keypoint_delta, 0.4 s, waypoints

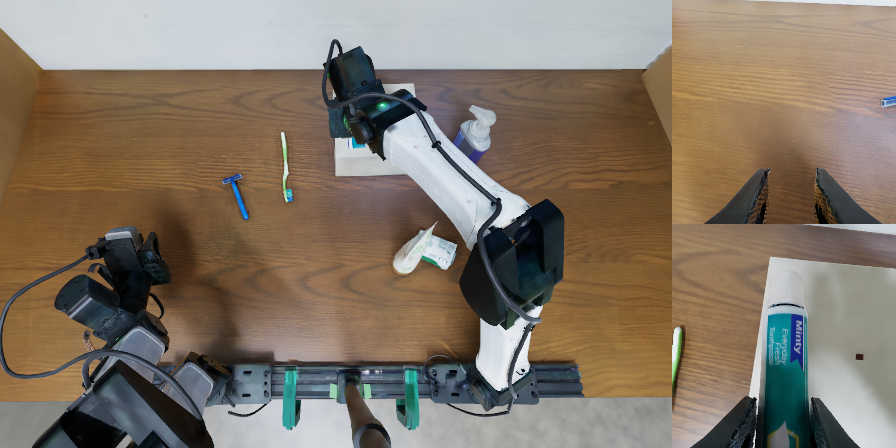R 34 606 435, -8 77 63, 99 0 13, 26. L -365 683 202, -13 39 91, 99 0 14, 24. Camera 792, 0 95 32, 100 0 0

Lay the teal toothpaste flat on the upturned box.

R529518541522503502502503494 L500500500504500501496500499
